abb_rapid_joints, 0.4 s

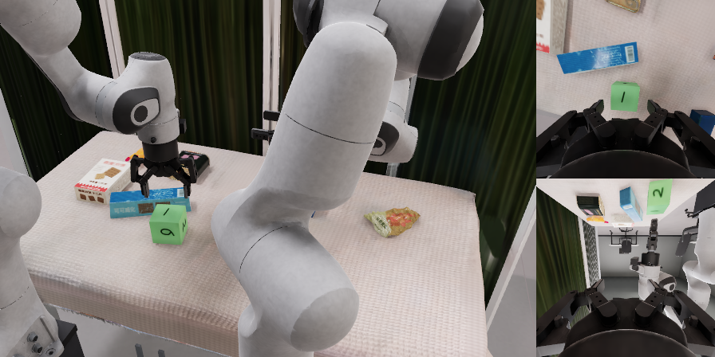R joints -45 19 35 -132 75 93 -11, 484 -83 275, 1 100 1, -100 1 0, 85. L joints 4 -6 -26 -155 -5 150 -76, 377 113 117, -1 0 -100, 26 -97 0, 85. Camera -447 -364 777, 80 23 -55, 27 -96 0
T_ROB_R: MoveAbsJ [-45.1,18.9,35.4,-131.7,75.2,92.9,-10.8], vmax, fine, tool0;
T_ROB_R: g_MoveTo 84.8;
T_ROB_L: MoveAbsJ [4.4,-5.6,-25.5,-155.4,-5.1,149.6,-76.1], vmax, fine, tool0;
T_ROB_L: g_MoveTo 84.9;

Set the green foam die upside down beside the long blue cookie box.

Stop;
